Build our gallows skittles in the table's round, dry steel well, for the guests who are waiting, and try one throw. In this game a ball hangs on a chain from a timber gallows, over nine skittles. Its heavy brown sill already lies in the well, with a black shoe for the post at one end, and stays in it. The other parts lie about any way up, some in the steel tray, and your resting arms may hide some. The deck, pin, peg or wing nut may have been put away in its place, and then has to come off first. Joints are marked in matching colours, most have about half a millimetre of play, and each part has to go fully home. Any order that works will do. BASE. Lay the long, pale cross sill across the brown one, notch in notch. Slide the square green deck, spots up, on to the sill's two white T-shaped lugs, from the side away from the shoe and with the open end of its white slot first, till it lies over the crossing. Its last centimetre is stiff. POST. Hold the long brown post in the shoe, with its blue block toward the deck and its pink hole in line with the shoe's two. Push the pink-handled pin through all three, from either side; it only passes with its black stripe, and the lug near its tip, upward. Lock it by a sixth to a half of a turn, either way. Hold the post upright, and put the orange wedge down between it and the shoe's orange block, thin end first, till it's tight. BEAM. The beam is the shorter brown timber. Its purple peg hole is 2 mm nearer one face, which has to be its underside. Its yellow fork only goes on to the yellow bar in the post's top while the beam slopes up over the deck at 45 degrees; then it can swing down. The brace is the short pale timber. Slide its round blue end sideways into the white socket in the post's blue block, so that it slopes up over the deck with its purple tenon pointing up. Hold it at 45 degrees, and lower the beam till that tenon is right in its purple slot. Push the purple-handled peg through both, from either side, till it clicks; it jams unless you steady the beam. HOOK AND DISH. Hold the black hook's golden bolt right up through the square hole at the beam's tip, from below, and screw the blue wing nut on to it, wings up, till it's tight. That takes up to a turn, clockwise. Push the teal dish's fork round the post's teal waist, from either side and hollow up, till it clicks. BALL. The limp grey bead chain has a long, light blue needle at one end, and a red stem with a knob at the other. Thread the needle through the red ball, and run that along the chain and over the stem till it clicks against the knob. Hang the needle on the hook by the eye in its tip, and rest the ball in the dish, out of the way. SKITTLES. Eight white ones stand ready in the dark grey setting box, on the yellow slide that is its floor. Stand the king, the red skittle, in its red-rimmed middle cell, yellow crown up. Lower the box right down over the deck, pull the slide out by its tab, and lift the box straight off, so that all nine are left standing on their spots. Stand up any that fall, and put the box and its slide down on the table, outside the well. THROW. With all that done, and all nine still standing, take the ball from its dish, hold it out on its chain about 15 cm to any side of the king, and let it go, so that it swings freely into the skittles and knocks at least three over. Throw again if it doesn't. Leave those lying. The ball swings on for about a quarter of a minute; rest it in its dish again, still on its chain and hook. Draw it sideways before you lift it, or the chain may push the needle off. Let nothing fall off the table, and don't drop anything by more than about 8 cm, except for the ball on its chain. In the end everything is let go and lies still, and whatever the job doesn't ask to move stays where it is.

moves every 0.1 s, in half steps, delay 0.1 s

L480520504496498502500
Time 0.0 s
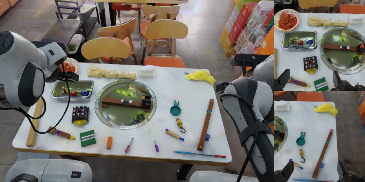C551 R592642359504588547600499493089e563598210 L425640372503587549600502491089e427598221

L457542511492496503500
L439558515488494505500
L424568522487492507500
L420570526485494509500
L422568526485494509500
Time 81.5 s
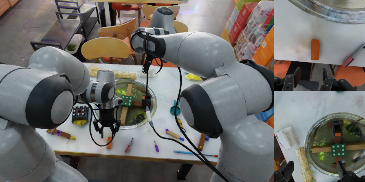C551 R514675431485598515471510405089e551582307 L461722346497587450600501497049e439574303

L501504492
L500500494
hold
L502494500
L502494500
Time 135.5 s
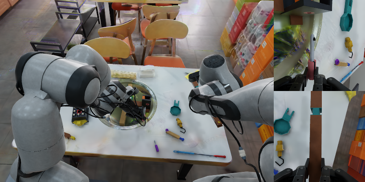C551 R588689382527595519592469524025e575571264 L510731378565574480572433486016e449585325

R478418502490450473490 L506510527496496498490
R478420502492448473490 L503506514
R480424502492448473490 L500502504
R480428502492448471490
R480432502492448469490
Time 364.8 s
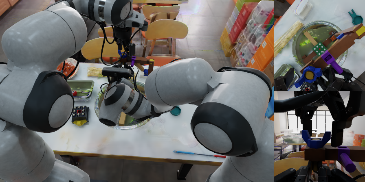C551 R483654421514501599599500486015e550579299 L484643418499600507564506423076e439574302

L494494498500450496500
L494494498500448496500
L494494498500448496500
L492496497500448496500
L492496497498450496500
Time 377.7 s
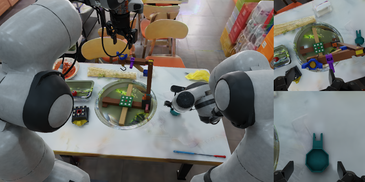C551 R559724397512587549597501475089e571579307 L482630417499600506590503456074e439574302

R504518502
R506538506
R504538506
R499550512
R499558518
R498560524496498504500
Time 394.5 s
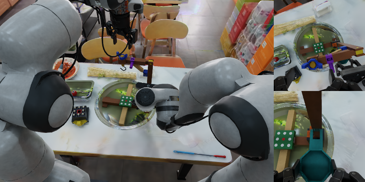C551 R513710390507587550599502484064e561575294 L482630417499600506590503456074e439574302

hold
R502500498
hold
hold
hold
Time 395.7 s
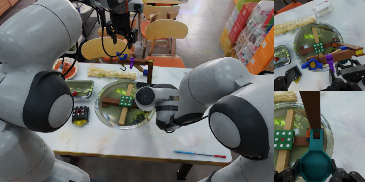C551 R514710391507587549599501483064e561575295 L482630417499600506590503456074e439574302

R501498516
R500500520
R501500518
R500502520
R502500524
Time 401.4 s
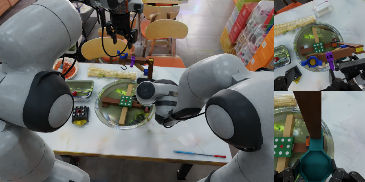C551 R514709398507587549599501483064e561576298 L482630417499600506590503456074e439574302

R518476546508502499490
R519478544508502499490
R519480542508502499490
R519480542508502499490
R519480542508502499490
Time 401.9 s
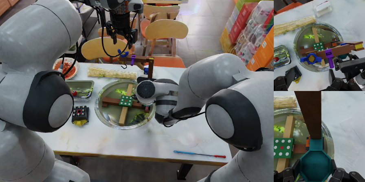C551 R515709398507587549598502483064e561576299 L482630417499600506590503456074e439574302

R519480542508502499490
R519480540508502499490
R517482535506502498490
R516484531506502498490
R514486527
R512490523
R511492517504502498490
R509494513
R507496509502500500490
R506498504
R504500500
R502502496
R501504492500500500490
R501504490
R500502494500500502516
R500498498502500502516
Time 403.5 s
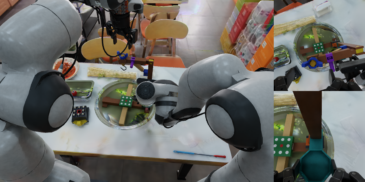C551 R514710397507587549599501483064e561576299 L482630417499600506590503456074e439574302

R500498498502500502516
R500498498502500502512
hold
hold
hold
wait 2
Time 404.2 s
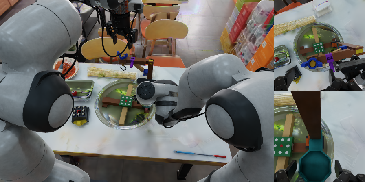C551 R514710397507587549599501483080e561576299 L482630417499600506590503456074e439574302

hold
hold
R501488490
R499478482
R500466476
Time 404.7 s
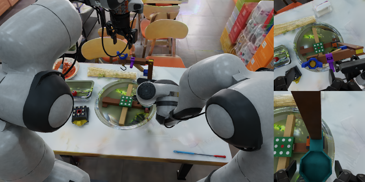C551 R514710397506587549599502484080e561576297 L482630417499600506590503456074e439574302

R500456472
R503448468
R505446466
R508458471
R510472477
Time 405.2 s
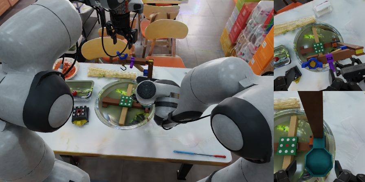C551 R513703394505586550598504483080e562574292 L482630417499600506590503456074e439574302

R510484481
R507492487496500496500
R507494489496500496500
R505494490496500496500
R505494490
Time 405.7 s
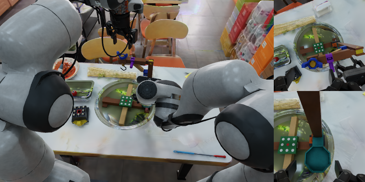C551 R513702393505587550598504483080e562573288 L482630417499600506590503456074e439574302

R505492492
R502494494
R500496498
hold
hold
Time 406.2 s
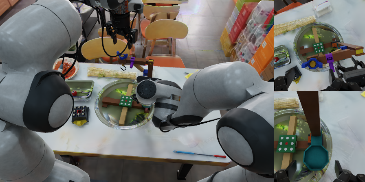C551 R514701392507587549598502483080e562573287 L482630417499600506590503456074e439574302

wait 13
L470496494500494500500
L441494485500488500500
L416492477500482498500
L424490474500484498500
L420502470500482498500
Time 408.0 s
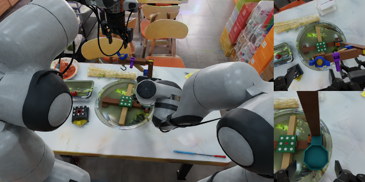C551 R514701392507587549598502483080e562573287 L474629418499600506592504461074e438573301

L420514468500482496500
L412528469500480496500
L432526475500484496500
L435536481502482494500
L437544487504482494500
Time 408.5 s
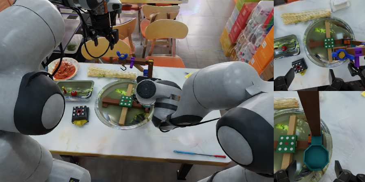C551 R514701392507587549598502483080e562573287 L459632416498600503596503471074e435572297

L431554491504480494500
L445546490504484494500
L446550492504484494500
L448554494504484494500
L442562497504482494500
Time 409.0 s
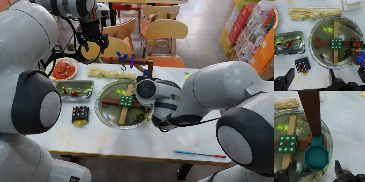C551 R514701392507587549598502483080e562573287 L447641417498600503598503480074e433572296

L454550494504486494500
L454556498504484494491
L456560503504484494491
L451570506504482494492
L461560505502486494500
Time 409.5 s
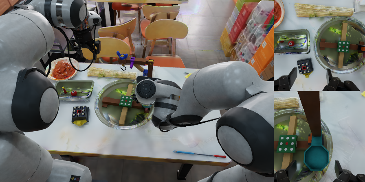C551 R514701392507587549598502483080e562573287 L437651419498600504599503489065e432572297

L461566509502486494500
L461570513502484494500
L457578517504482494500
L467566511504486494500
L467568511502486494500
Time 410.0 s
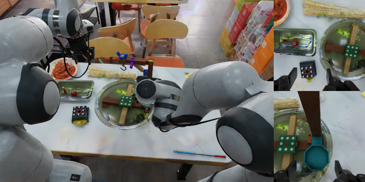C551 R514701392507587549598502483080e562573287 L428663422497600503600503496065e431573301

L465570511503484492500
L461578515505482492500
L469564512505486492500
L467568511503484492500
L467570511503484492500
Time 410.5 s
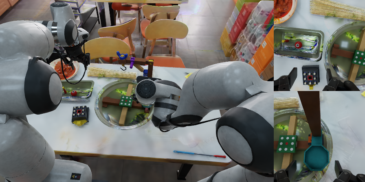C551 R514701392507587549598502483080e562573287 L420675424497600503600502503065e430575307

L461578515504482494500
L469564512504486494500
L467568509504484494500
L465570509504484494500
L459576511504482494500
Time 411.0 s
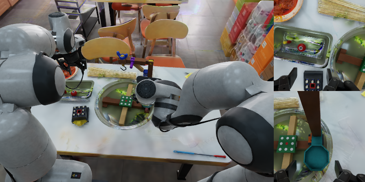C551 R514701392507587549598502483080e562573287 L412687427497600503599502510065e429578314

L467564507504484494500
L465566507504484494500
L463570507504484494500
L455576509504482494500
L463560505504484494500
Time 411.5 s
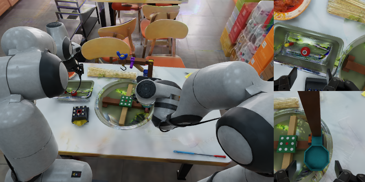C551 R514701392507587549598502483080e562573287 L405700429498600503598501518065e428581321

L461564505504484496500
L463560507504486496500
L463556507504486496500
L465552507504486496500
L473536508504488496500
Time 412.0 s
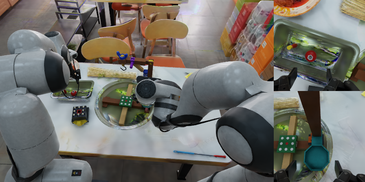C551 R514701392507587549598502483080e562573287 L397712429498600502597501525065e426585328

L483530509504492496500
L491526509504494496500
L493524508506496496500
L496522506506496496500
L494522506506498496500
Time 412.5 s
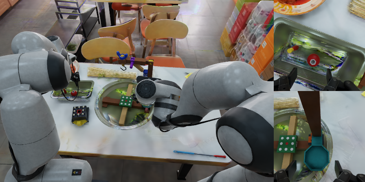C551 R514701392507587549598502483080e562573287 L396717430499600502596501527065e425588331

L494520504
L494520504
L496518504
L498512504
L498506504
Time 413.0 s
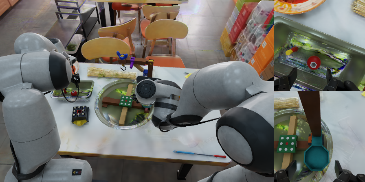C551 R514701392507587549598502483080e562573287 L395721430498600502596501528065e425589333

hold
hold
hold
hold
L500500494
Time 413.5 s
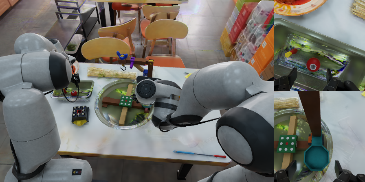C551 R514701392507587549598502483080e562573287 L395721431500600505596499528065e425589333

L502502494
L502502494
L502500494
L502498496
L502498496
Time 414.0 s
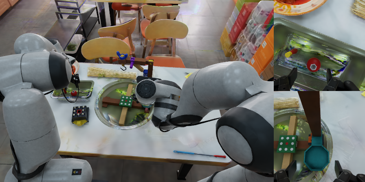C551 R514701392507587549598502483080e562573287 L395721431500600505596498528065e425589333

L502496498
L502496498
L502496498
L502496498
L502496498
L502496498
L502496498
L502496498
L500496498
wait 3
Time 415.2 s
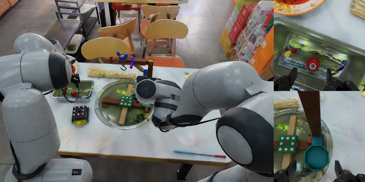C551 R514701392507587549598502483080e562573287 L395721430500600505596498527065e425589333

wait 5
L500522498
L500542498498498502500
L498542500
L498552506
L497556510
L497556514
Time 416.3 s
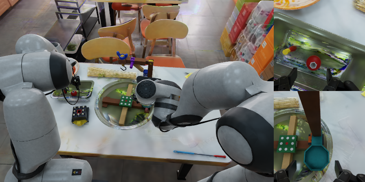C551 R514701392507587549598502483080e562573287 L395725429500600504596499528065e425590334

L497552514
L499542514
L499536516
L501532516
L501532516
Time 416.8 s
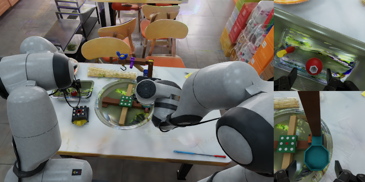C551 R514701392507587549598502483080e562573287 L395731428499600503596500528065e425593337

L501534518
L503536518
L503532518
L503526518
L501520518
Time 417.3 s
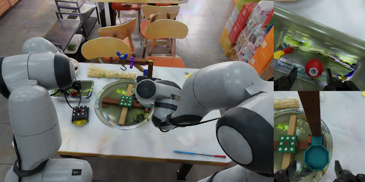C551 R514701392507587549598502483080e562573287 L395734428499600503596500529065e425594338

L500516520
L501514518
L499512514
L497508508
L496504504
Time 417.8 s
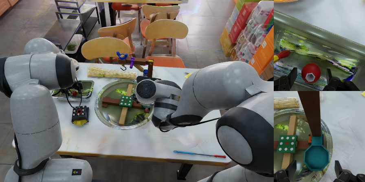C551 R514701392507587549598502483080e562573287 L395736430499600504596500528065e425596340

hold
L498496498
L502494496
L504496496
L504496496
L502496496
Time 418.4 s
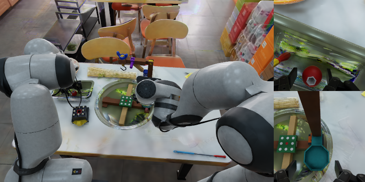C551 R514701392507587549598502483080e562573287 L395736431499600504596499528065e424596341

L502496496
L500496496
L500496496
L500496496
L500496496
L500496496
L500496496
L500496494
L500498494
L500500494
L500500494
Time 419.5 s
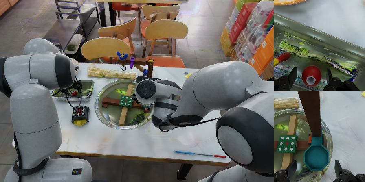C551 R514701392507587549598502483080e562573287 L395736431499600504596499528065e424596340

L500500496
L500500498500500500460
L500500500500500500460
L500500500500500500460
L500500500500500500460
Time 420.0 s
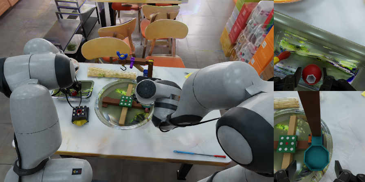C551 R514701392507587549598502483080e562573287 L395736430500600504596499528040e424596340

L500500500500500500460
L500500500500500500460
L500500500500500500460
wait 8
R510480495498516500500 L500490500
R519460489496532500500 L500480500
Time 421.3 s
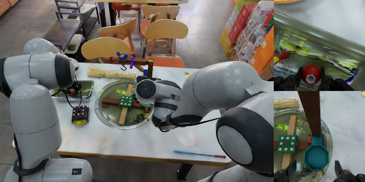C551 R514701392507587549598502482080e562573286 L395736430500600504596499529040e424595340

R525440484492546501500 L500462500
R524426478490550501500 L500448500
R518420473488550503500 L498432498
R514422471486550505500 L498424498
R510436473485544507500 L523424492496504504490
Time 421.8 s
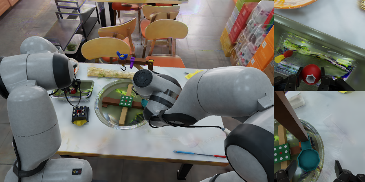C551 R521690390519589541588503452080e563572278 L395728431501600505596498529040e425592336

R506448474483538507500 L545430488491508507490
R502458476483534509500 L566436483489510511490
R496472480485524507500 L553454486491506511490
R496472480485524509500 L551452486491504513490
R498470480485526513500 L546448482489502515490
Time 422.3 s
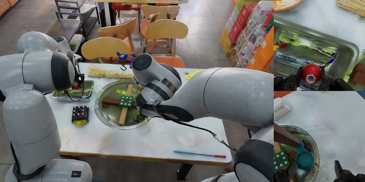C551 R524682388523592532577503436080e564571273 L406717429500600500598500522040e429587330

R500464478483530515500 L548440480488504519490
R497468482485524511500 L535448487493502515490
R496468480485524513500 L535440487493502517490
R494468477485524515500 L531436482493502517490
R496466476482528519500 L536430479492502521490
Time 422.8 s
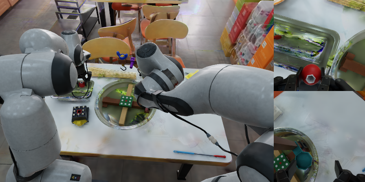C551 R527677386521595523566504425080e565571271 L417707425494600493598507517040e432583325

R494470477485522515500 L527440486495500518490
R494470477485522517479 L527434486496500520490
R492470475484522519479 L525430484496502520490
R494466475482526523480 L526422480496502522490
R492470479484520519500 L519436487498500520490
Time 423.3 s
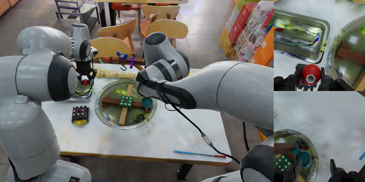C551 R529672384515598515554505416059e567571269 L425696420487598489598515513040e435580318

R492468479484520521500 L519430485500500520490
R490468477484520523500 L520426481500502520490
R492466475482520527500 L522418476500502520490
R490472477484516521500 L517430483503500518490
R490470479484514523500 L516426479505500518490
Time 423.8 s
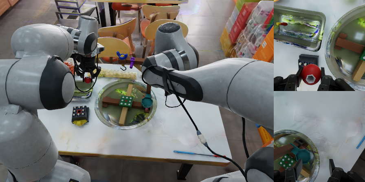C551 R532667383506599508541505409059e568571267 L431684414480597487597521508040e435576311

R486468477484514527500 L514424475505500518490
R488466477484516531500 L515420467505502518490
R488470479486510525500 L510434475505500516490
R488468479488508527500 L510432469507500515490
R484466479488508529500 L511430465509502513490
